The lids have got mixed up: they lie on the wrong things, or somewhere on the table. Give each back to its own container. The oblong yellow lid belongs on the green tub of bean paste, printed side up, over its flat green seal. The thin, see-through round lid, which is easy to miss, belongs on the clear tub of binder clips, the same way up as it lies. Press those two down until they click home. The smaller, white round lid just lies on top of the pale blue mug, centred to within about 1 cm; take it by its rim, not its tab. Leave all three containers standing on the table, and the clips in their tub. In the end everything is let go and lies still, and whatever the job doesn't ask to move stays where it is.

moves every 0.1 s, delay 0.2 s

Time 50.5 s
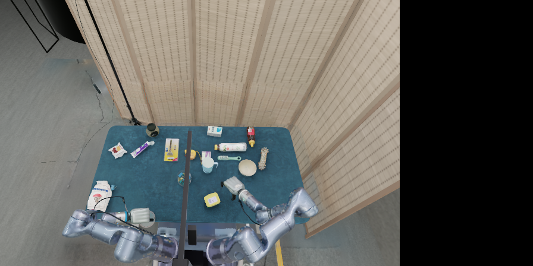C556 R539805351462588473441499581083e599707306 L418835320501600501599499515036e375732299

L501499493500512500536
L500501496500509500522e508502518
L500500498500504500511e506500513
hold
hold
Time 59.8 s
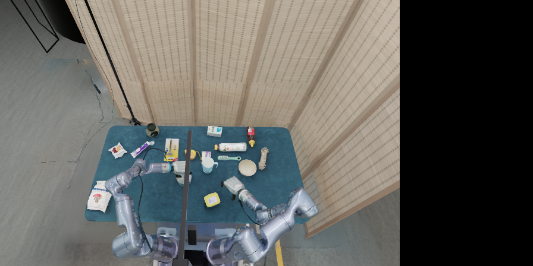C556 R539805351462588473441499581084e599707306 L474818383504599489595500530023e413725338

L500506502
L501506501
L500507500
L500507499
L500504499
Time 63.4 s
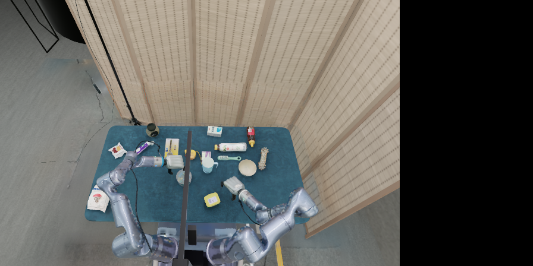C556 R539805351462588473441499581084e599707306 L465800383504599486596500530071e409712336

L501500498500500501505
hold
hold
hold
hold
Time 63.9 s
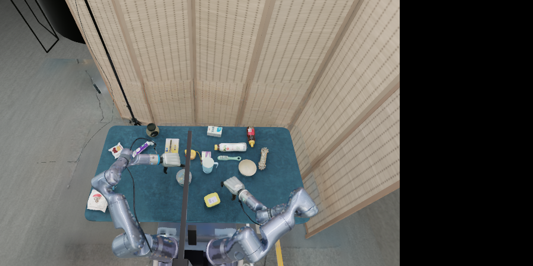C556 R539805351462588473441499581084e599707306 L462795383504599486595501530091e408706334

hold
hold
hold
hold
hold
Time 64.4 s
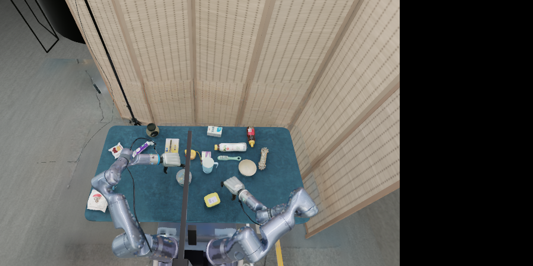C556 R539805351462588473441499581084e599707306 L462794383504599486595501530091e408706334

hold
hold
hold
hold
hold
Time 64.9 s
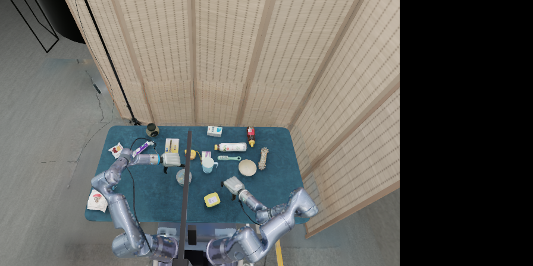C556 R539805351462588473441499581084e599707306 L462794383504599486595501530091e408706334

hold
hold
hold
hold
hold
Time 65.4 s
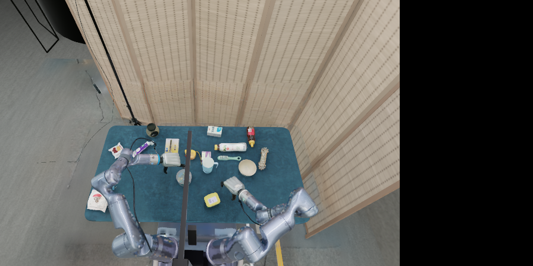C556 R539805351462588473441499581084e599707306 L462794383504599486595501530091e408706334

done
